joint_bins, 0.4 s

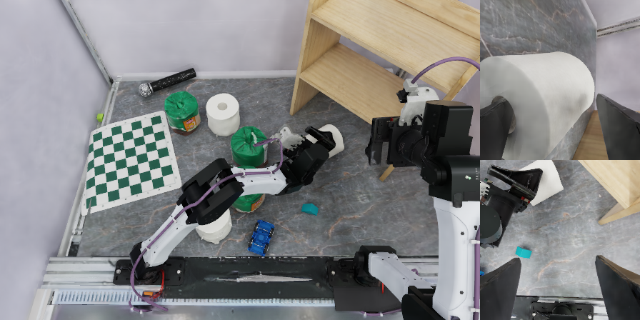R joints 0 58 89 -72 -3 -2, 217 -295 333, 75 5 -66, 7 -100 0, 77. L joints -61 137 96 18 -44 -77, 391 -206 87, 93 -24 -28, 12 -53 84, 82. Camera -161 11 951, 49 3 -87, 1 -100 -3

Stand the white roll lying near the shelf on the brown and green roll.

128 128 128 128 128 128 220 128 128 128 129 127 130 147
